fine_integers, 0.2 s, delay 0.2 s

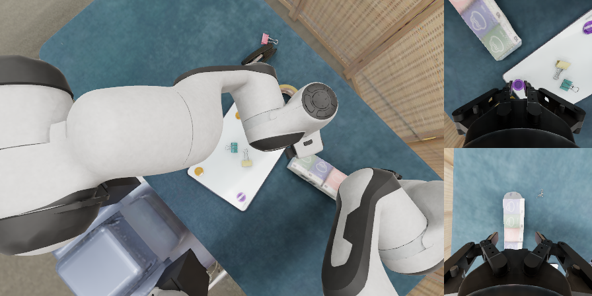R 634 -291 137, 0 1 -100, -94 -33 0, 85. L 595 -33 60, 0 -3 -100, -95 31 -1, 27. Camera 376 -20 841, 7 8 -99, 78 -62 0
63379,-29077,13697,-25613,18090,44,8486,59512,-3333,6037,18330,-25342,337,2661

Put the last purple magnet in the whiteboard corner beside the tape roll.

63371,-29065,13698,-25617,18078,45,8500,60170,-4456,3169,18631,-24725,350,0
